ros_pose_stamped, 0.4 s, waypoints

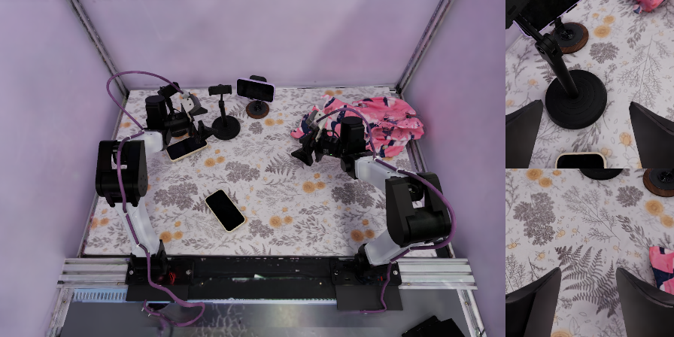R 368 -123 135, 46 83 -31, 87 -49 -1, 57. L 485 176 131, 47 -86 -22, -88 -45 -12, 86. Camera -185 -8 955, 50 3 -87, 1 -100 -3
right_pose: {position: {x: 0.3678, y: -0.1232, z: 0.1346}, orientation: {x: -0.702, y: -0.406, z: -0.504, w: 0.298}}
right_gripper: {position: 0.0569}
left_pose: {position: {x: 0.4848, y: 0.1757, z: 0.1305}, orientation: {x: 0.645, y: -0.441, z: 0.556, w: 0.283}}
left_gripper: {position: 0.0860}

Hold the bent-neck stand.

right_pose: {position: {x: 0.4120, y: -0.0725, z: 0.1413}, orientation: {x: -0.657, y: -0.362, z: -0.590, w: 0.298}}
right_gripper: {position: 0.0556}
left_pose: {position: {x: 0.4224, y: 0.1645, z: 0.1167}, orientation: {x: 0.618, y: -0.562, z: 0.479, w: 0.269}}
left_gripper: {position: 0.0858}
